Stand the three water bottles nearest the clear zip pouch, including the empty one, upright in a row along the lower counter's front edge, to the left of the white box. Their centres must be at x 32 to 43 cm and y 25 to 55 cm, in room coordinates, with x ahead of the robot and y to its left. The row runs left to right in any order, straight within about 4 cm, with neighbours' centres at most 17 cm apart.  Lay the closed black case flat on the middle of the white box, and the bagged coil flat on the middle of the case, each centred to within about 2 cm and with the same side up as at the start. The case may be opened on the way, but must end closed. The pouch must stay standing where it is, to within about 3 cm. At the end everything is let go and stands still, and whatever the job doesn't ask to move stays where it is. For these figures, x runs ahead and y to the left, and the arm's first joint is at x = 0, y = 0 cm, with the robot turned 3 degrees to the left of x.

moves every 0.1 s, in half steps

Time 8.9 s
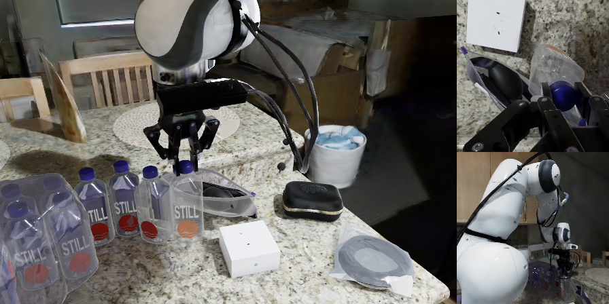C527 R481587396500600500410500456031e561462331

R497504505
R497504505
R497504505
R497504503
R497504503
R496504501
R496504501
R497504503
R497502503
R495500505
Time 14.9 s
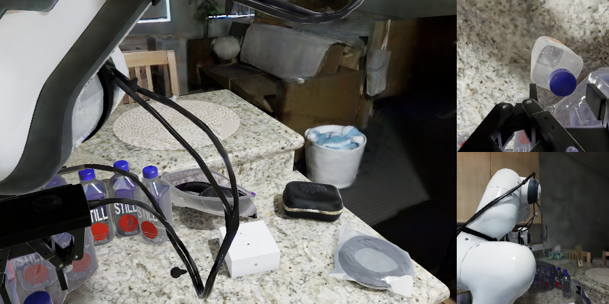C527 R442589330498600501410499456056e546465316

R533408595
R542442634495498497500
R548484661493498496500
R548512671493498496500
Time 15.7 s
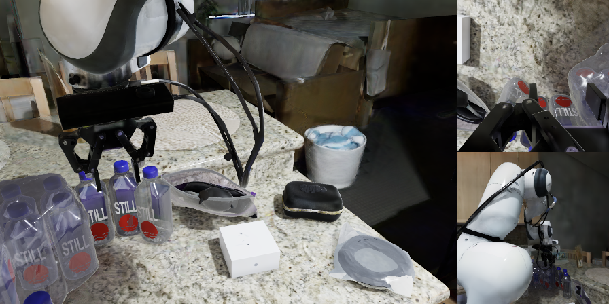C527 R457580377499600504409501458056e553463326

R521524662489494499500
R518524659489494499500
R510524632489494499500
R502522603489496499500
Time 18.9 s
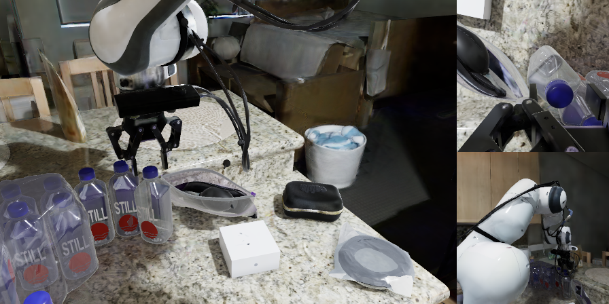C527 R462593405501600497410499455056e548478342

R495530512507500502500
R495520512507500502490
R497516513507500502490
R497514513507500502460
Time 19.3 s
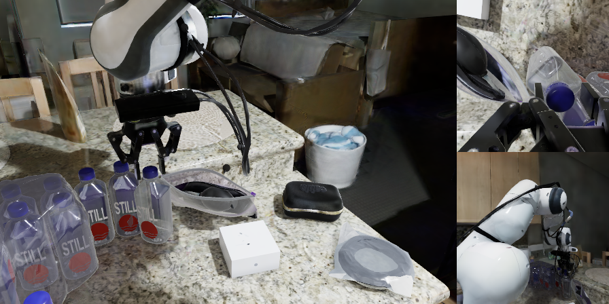C527 R462595405500600497410499456044e548478342

R497514513507500502460
R499514511506500500460
R500512506504500501467
R506496498504500499469
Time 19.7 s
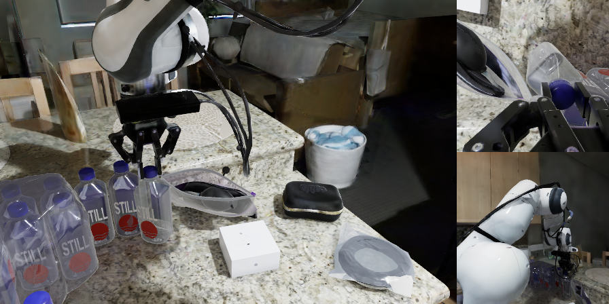C527 R461595406499600498411499455031e548478342

R513480494504500499469
R520462490502500499469
R523442487
R522442490
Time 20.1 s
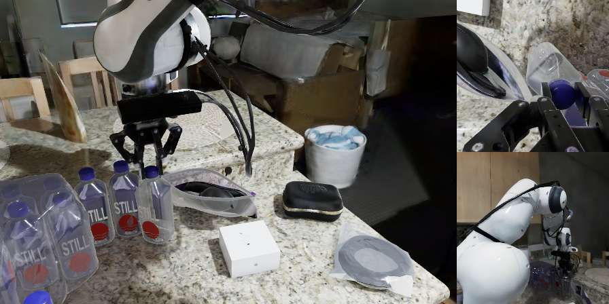C527 R462594406500600499411499455031e548477341

R518444491
R514452492
R512458492
R510462493
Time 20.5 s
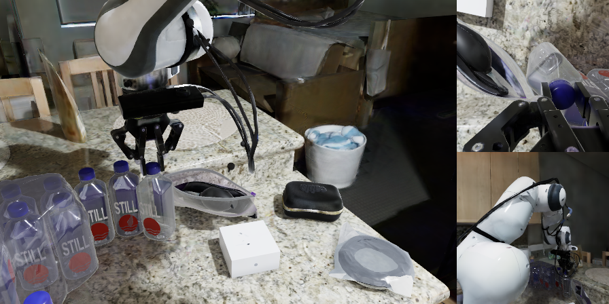C527 R463592405499600499411499455031e550475340

R509464495
R509466495
R509474493
R506484492
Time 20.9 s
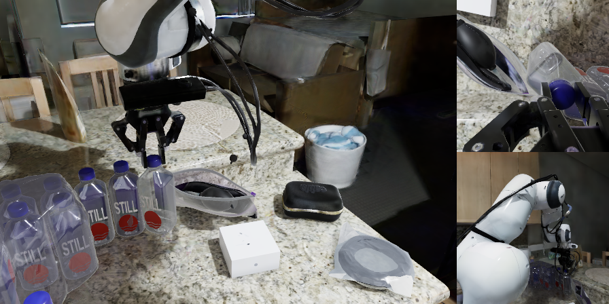C527 R464588405499600501411500455031e551473339

R502496493
R498504494
R495508497
R495506497
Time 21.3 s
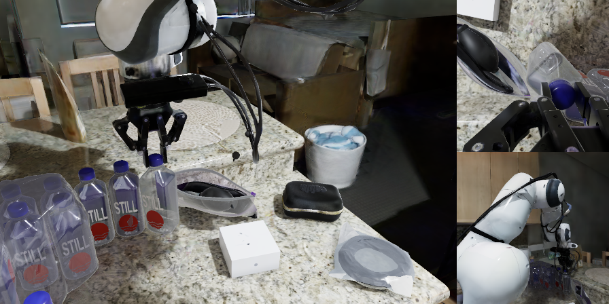C527 R465587404500600500411500455031e552472338

R494504500
R492504502
R493504504
R495504504
R495504504
R495504505
R495502505
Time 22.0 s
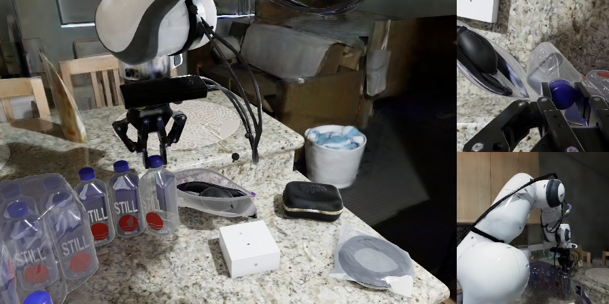C527 R465588404500600499410500456031e551472338

R493500506
R493500504
R495500504
hold
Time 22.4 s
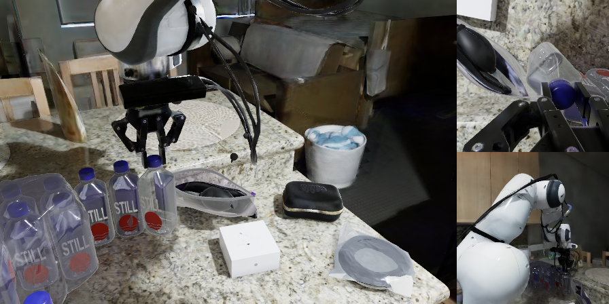C527 R464588405500600499410499456031e551473339

hold
hold
R502500485
R501498468
R502500433
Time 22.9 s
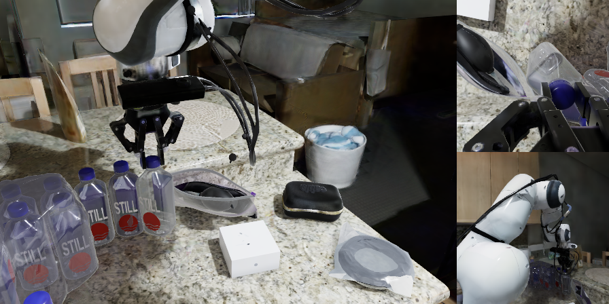C527 R463588403499600499411499455031e551473338

R506500403
R511496362
R515490334504504499490
R521486311506506500490
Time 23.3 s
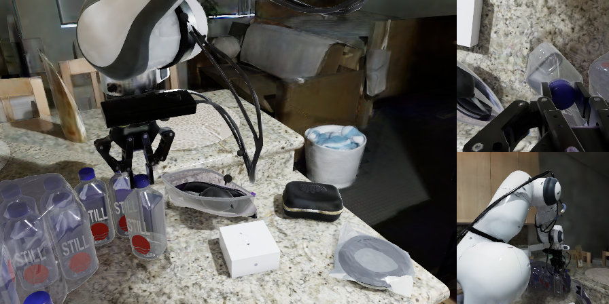C527 R461590386500600497412498453031e551469333

R527484301506506500490
R535484301506508500490
R539484306506508500490
R540486325506508500490
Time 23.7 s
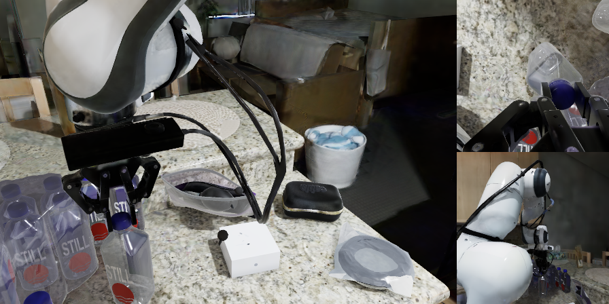C527 R460589357501600497412499452031e554462322

R539490344507508502490
R535506388505508503490
R532520429505508503490
R528528467505508503490
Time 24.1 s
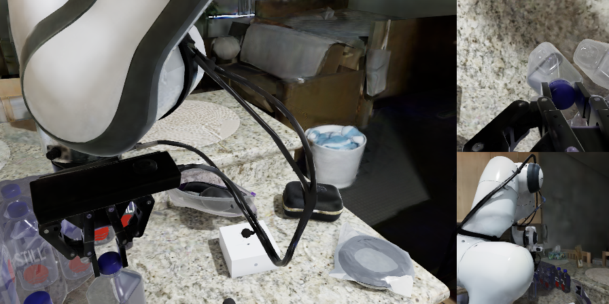C527 R462591339501600498412500452031e556458316

R523530492505508503490
R519528501505508503490
R514528504505506503490
R512522505507506502490
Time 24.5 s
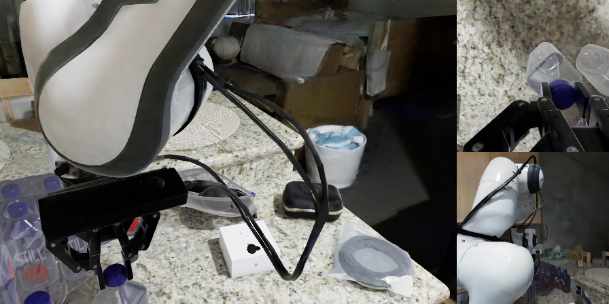C527 R463595338500600497411499453031e555459316

R510516506507506502490
R511510503506506500490
R511510503506504500490
R513510503506504500525
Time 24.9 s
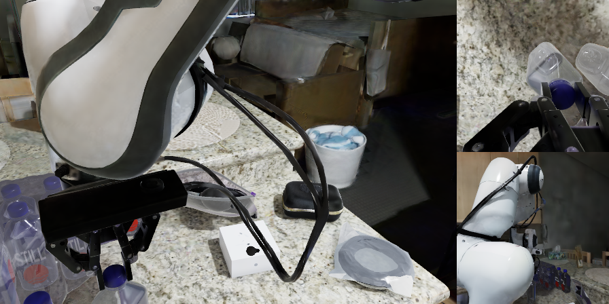C527 R463595338500600497411499454031e555459316

R513510503506504500525
R513510503506504500525
R515508500504502499518
R512504499502502499508
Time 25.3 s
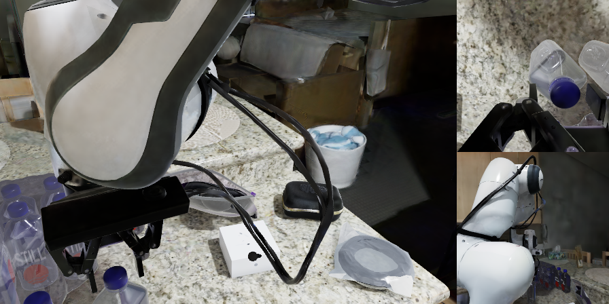C527 R464596338500600500410499455056e555459316

R508500498
R504496499
R502494499
R502496499
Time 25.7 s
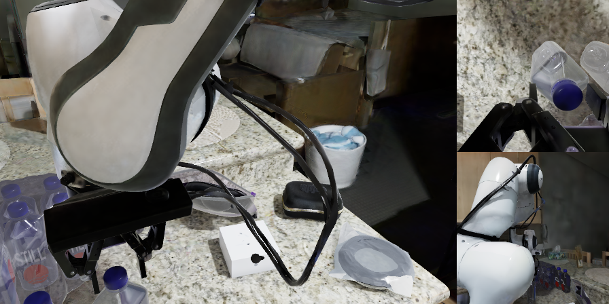C527 R464596338499600500410500456056e555459315

hold
hold
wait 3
R498476501
R498452501
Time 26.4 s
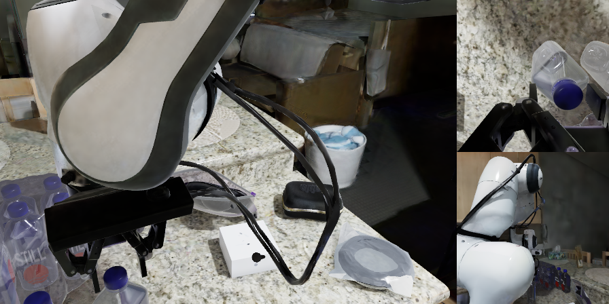C527 R465595338499600501410499456056e556458315

R493414521
R492384538
R480402585
R469434625495496497500
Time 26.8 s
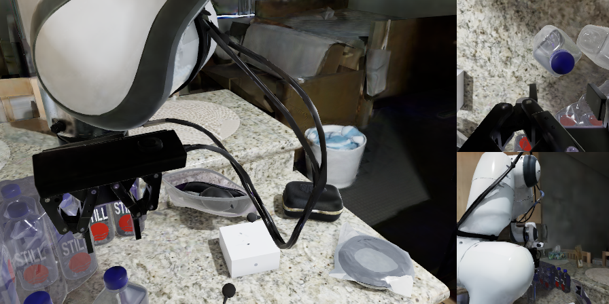C527 R463581345498600504410500457056e560455313

R459478657493496498500
R450510670491496496500
R441530675489496497500
R435538674488494495500
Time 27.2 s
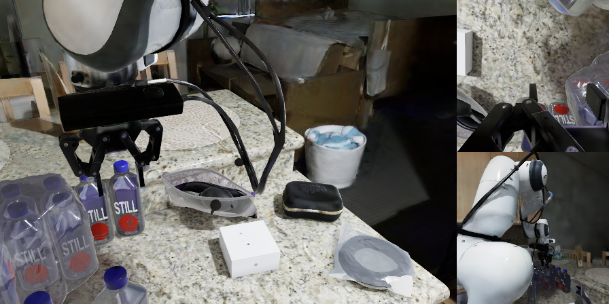C527 R459578370498600504409500458056e557460321

R431536675491494496500
R429534676491494496500
R430530671493494496500
R433530668493492496500
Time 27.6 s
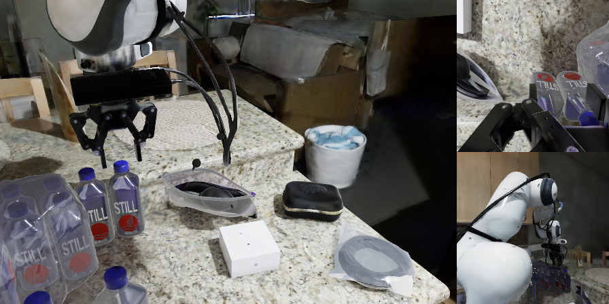C527 R452580394499600503409500458056e548472333

R442528641493492498500
R450528616493494498500
R463526575493494498500
R473520543495494497500
